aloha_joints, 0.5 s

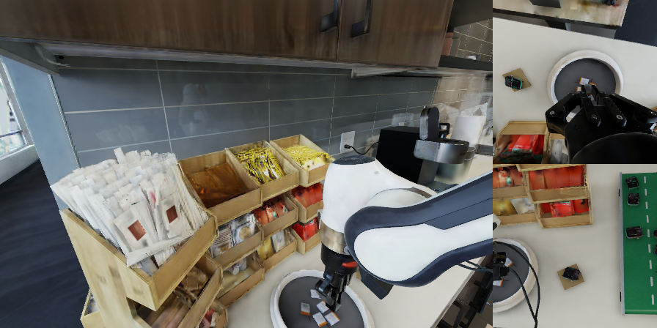R joints -11 -22 37 -156 20 138 3, 351 159 73, -1 1 -100, -9 100 1, 21. Camera 167 491 528, 81 -49 -32, -53 -85 -4
[-0.184, -0.383, 0.640, -2.724, 0.342, 2.401, 0.058, 0.24]

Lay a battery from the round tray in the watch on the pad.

[-0.503, -0.462, 0.646, -2.778, 0.386, 2.380, 0.836, 0.00]
